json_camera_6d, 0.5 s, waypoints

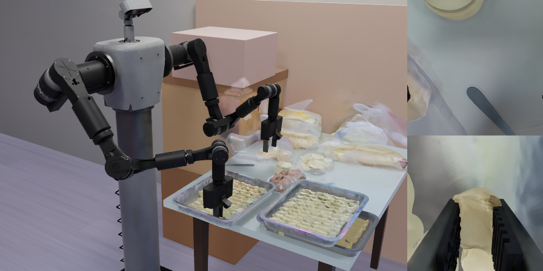R 55 307 1723, 0 94 35, -60 28 -75, 17. L 316 54 2156, -3 94 35, -58 27 -77, 80. Camera 912, 0 -94 -34
{"right": {"position": [0.055, 0.307, 1.723], "rotation": [0.797, 0.210, -0.566, -0.604, 0.276, -0.748], "gripper": 0.017}, "left": {"position": [0.316, 0.054, 2.156], "rotation": [0.816, 0.230, -0.530, -0.577, 0.270, -0.771], "gripper": 0.080}}

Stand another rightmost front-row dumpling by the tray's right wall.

{"right": {"position": [0.055, 0.310, 1.723], "rotation": [0.798, 0.209, -0.565, -0.602, 0.269, -0.752], "gripper": 0.013}, "left": {"position": [0.316, 0.054, 2.156], "rotation": [0.817, 0.230, -0.529, -0.576, 0.270, -0.771], "gripper": 0.080}}
